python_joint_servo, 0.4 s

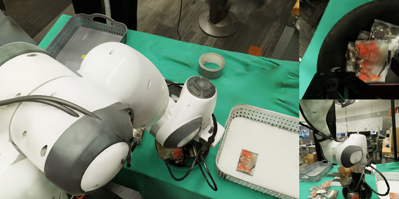R joints -1 5 -8 -152 6 155 31, 416 -70 42, -3 2 -100, 72 69 0, 70. Camera 10 -227 961, 45 32 -83, 58 -82 0
arm.servo_j([-0.026, 0.080, -0.137, -2.645, 0.102, 2.706, 0.540])
arm.gripper.move(0.070)

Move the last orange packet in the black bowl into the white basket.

arm.servo_j([-0.025, 0.105, -0.136, -2.626, 0.129, 2.709, 0.512])
arm.gripper.move(0.066)
